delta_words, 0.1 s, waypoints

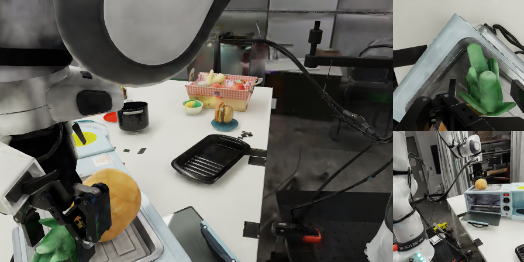R -160 295 283, 0 100 0, -94 0 35, 71. Camera 520, 0 45 89, 100 0 0

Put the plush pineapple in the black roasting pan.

R up 1 away 1 ccw 1 close 1
